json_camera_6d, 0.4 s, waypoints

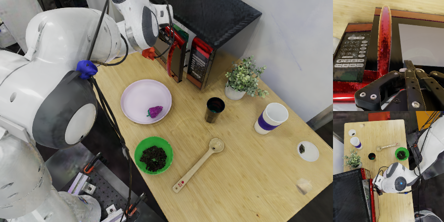R 5 -289 914, 36 10 93, -67 -67 33, 0. Camera 940, 0 -46 -89
{"arm": {"position": [0.005, -0.289, 0.914], "rotation": [-0.649, 0.740, 0.176, -0.669, -0.665, 0.331], "gripper": 0.000}}

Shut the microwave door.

{"arm": {"position": [0.040, -0.316, 0.928], "rotation": [-0.613, 0.765, 0.200, -0.693, -0.642, 0.328], "gripper": 0.000}}
